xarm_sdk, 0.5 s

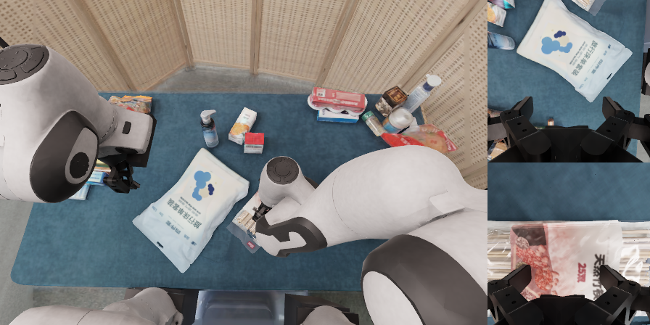R 347 -69 18, 0 0 -100, -82 57 0, 85. L 337 248 327, 3 -3 -100, -100 -1 -3, 85. Camera 143 -8 871, 38 4 -92, 9 -100 -1
right.set_servo_cartesian([346.8, -69.3, 18.0, 179.8, -0.1, -124.8])
right.set_gripper_position(850)
left.set_servo_cartesian([337.0, 248.0, 326.7, -178.1, -1.5, -89.7])
left.set_gripper_position(850)

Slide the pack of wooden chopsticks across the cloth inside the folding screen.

right.set_servo_cartesian([356.7, -138.7, 16.8, 179.6, -0.1, -124.7])
right.set_gripper_position(849)
